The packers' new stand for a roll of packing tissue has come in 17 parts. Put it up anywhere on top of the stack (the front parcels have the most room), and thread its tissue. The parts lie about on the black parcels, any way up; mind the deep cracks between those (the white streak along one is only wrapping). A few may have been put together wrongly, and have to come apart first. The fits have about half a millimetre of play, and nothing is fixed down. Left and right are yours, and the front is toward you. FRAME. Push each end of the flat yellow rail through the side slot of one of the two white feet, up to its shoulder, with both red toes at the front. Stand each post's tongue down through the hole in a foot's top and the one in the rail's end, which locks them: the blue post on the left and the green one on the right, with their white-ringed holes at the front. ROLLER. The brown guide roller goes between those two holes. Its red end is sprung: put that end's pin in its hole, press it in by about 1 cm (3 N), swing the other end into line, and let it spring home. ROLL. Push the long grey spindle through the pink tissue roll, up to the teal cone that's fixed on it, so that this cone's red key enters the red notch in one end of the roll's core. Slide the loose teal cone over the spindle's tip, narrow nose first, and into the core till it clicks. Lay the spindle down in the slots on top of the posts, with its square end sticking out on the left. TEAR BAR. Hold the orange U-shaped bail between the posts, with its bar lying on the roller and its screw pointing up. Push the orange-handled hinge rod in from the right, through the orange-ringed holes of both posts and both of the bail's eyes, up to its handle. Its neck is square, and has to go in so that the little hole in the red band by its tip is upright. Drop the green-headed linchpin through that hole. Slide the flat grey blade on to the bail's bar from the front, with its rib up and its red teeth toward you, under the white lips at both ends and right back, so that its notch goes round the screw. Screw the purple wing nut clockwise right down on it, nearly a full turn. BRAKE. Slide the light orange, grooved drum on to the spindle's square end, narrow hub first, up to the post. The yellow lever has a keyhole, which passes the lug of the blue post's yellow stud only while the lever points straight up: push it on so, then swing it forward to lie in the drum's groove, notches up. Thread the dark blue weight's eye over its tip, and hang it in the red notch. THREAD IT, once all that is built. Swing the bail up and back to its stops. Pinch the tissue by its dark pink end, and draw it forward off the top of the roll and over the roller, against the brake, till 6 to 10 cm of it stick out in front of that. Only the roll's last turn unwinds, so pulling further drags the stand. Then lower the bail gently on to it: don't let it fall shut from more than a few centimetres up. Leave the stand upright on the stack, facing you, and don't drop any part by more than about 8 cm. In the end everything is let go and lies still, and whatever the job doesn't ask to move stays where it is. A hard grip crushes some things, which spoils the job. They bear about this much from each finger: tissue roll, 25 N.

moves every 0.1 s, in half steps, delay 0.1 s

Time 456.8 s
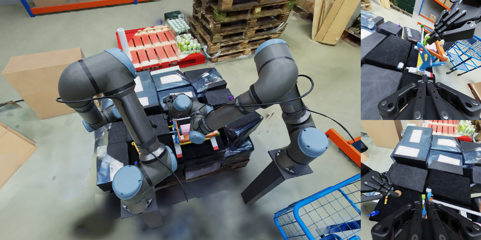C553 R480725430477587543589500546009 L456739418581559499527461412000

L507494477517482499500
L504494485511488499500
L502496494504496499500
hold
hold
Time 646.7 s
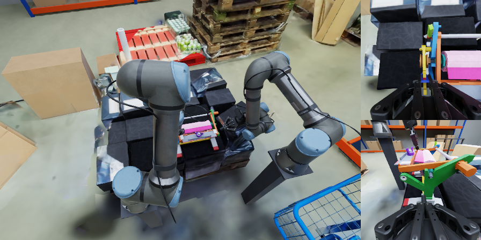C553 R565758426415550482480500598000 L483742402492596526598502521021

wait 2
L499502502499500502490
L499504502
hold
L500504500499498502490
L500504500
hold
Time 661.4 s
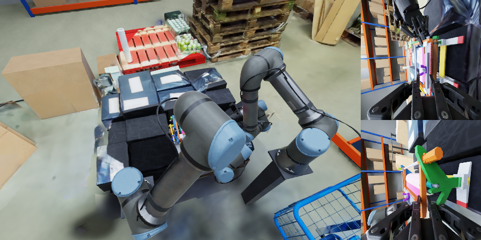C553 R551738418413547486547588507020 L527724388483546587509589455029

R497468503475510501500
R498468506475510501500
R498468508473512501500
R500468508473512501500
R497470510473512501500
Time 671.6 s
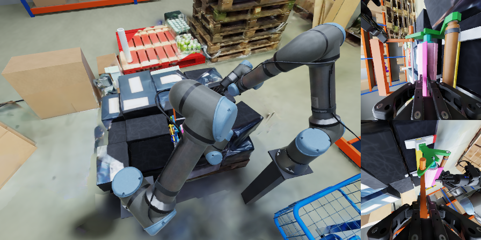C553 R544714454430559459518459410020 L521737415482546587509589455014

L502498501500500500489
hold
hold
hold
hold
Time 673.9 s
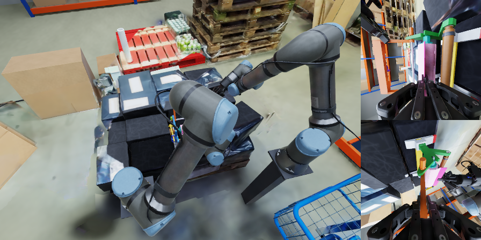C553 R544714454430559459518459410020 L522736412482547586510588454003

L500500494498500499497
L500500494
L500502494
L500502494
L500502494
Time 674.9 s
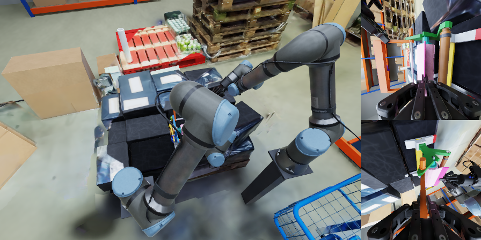C553 R544714454430559459518459410020 L523736410483548586510588453003

hold
hold
hold
L501502488498500501497
L504502478496500501497
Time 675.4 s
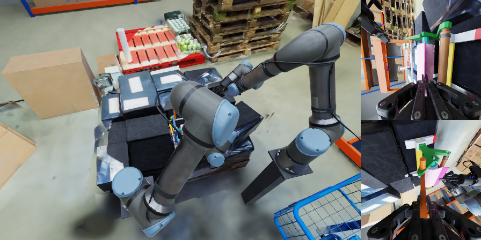C553 R544714454430559459518459410020 L523736409483549586510587452003

L506502471494500498497
L506502471
L507504469496500499497
L507504469496500501497
L504508470494500500497
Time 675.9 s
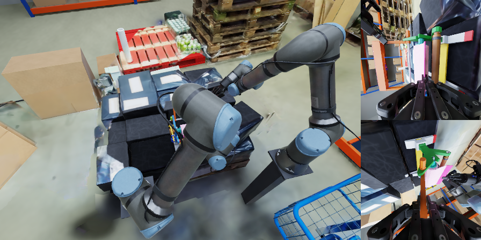C553 R544714454430559459518459410020 L524736403483552584511586449003

L506508473
L506510473496500499497
L506512471496500499497
L503508482
L503508482
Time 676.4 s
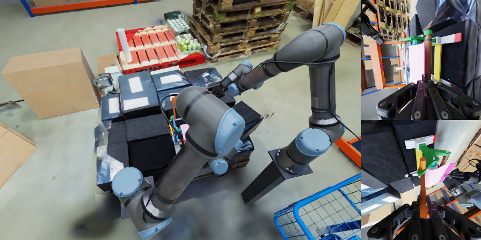C553 R544714454430559459518459410020 L525738396483555582511584446003

L502506484498500499497
L504508480
L502508484496500499497
L504508485
L504508485
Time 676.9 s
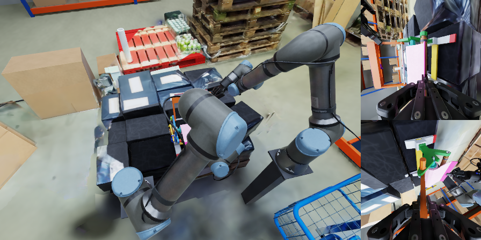C553 R544714454430559459518459410020 L526740392484556581512583445003

L504506487
L503506488
L503506490
L503506490
L500504492
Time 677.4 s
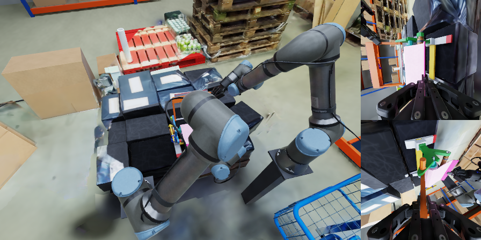C553 R544714454430559459518459410020 L527741389484557581512582445003

L500504492
L500504494
L502504494
L501504496
L501504496
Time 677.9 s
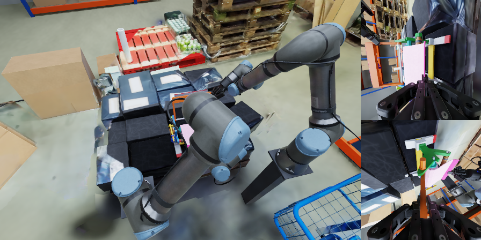C553 R544714454430559459518459410020 L527742388484557581512582445003

L501504496
L502502494
L502502494
L502502494
L501504496
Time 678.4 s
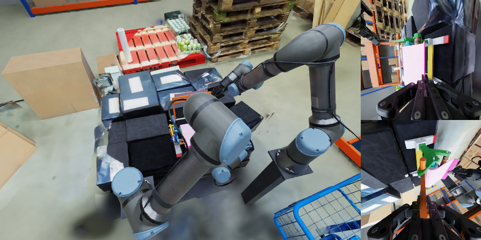C553 R544714454430559459518459410020 L527742387484557581512582445003

L501504496
L501504496
L501502496
L501502496
L501502496
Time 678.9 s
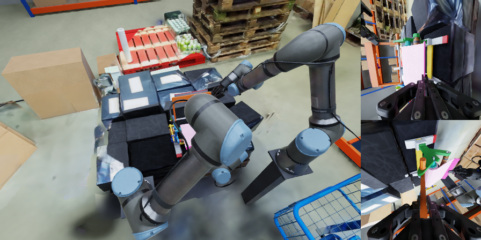C553 R544714454430559459518459410020 L527743386484557581512582445003

hold
hold
hold
hold
R505496491512498510500
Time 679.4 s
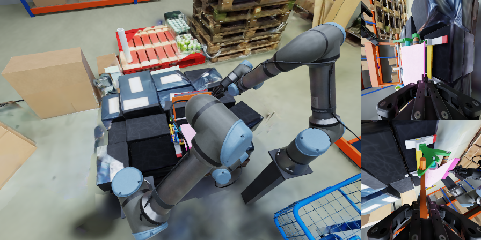C553 R544714454430559459518459410020 L527743385484557581512582445003

R509492482524496517500
R510492480522498517500
R506490481523496515500
R505492476524496517500
R505494476523494515500
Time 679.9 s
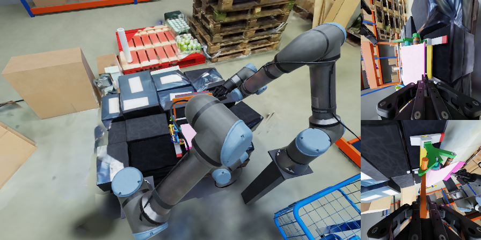C553 R545713450425557467523476406020 L527743385484557581512582445003

R503494476523494515500
R503496474527494516500
R503498474525494515500
R505500474523494515500
R504500472525492513500
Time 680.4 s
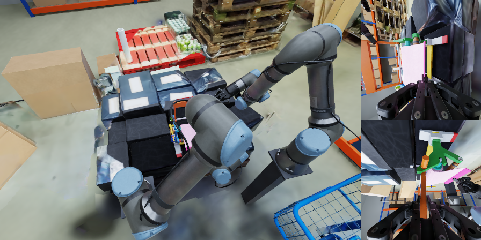C553 R546712445419553474529498404020 L527743385484557581512582445003

R503502474523492513500
R503504474523492513500
R505506474525490513500
R505504474523492513500
R503506474524490511500
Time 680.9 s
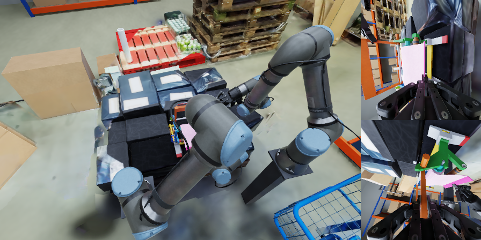C553 R547712439415549479534521408020 L527743385484557581512582445003

R504508472525490513500
R503510474524490511500
R505510476524490511500
R505512474526488510500
R505512476526490510500
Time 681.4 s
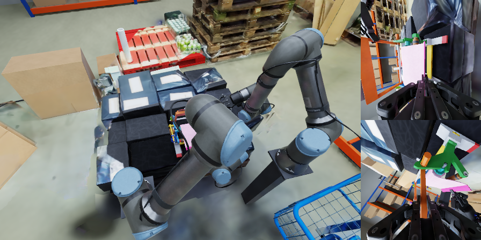C553 R548714434412544481538541417020 L527743385484557581512582445003

R503514476524490509500
R502516478526488510500
R504516478524488509500
R504516478525488507500
R504518478527488508500
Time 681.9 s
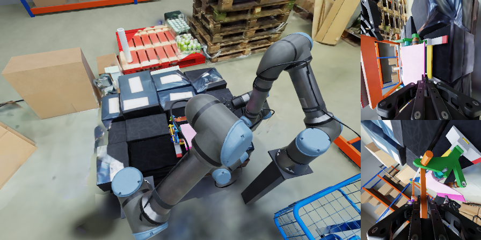C553 R549717429411541482541560431020 L527743385484557581512582445003

R504518480525488507500
R503520482525488507500
R504522480527486506500
R504520480526488505500
R502522484526488505500
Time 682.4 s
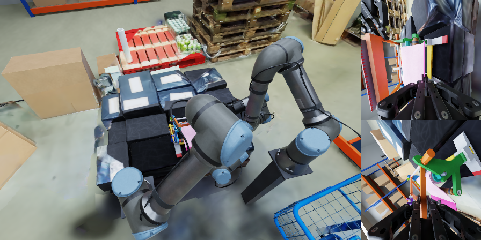C553 R550722424410540482544575450020 L527743385484557581512582445004

R502524484528488504500
R502524486526488503500
R501524488527488501500
R501526488526488503500
R501526488529488502500
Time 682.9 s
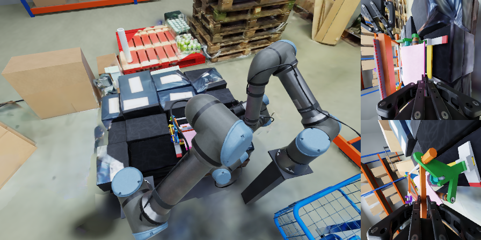C553 R551727421411542482545584470020 L527743385484557581512582445004

R503524490525490501500
R502520494523492500500
R502520494520492502500
R500518494518492501500
R499512496511494499500
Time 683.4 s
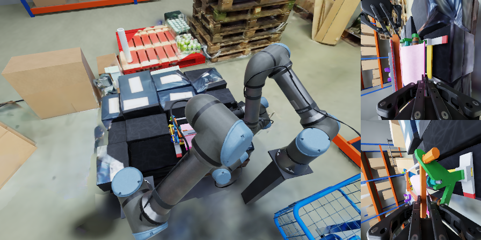C553 R551732420412544484546588490020 L527743385484557581512582445003

R499512498511496499500
R501512498511496499500
R501512498515494500500
R501512498513494499500
R501512498511496499500
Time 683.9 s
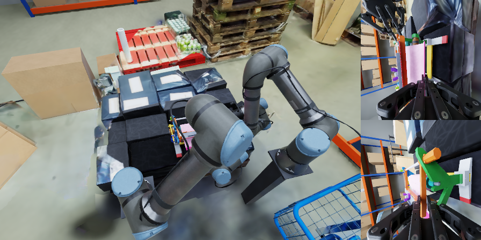C553 R551735419412546485546589500020 L527743385484557581512582445003

R499512498511496499500
R498508499508498500500
R501506498506498500500
R500506500506498500500
R500506500506496500500
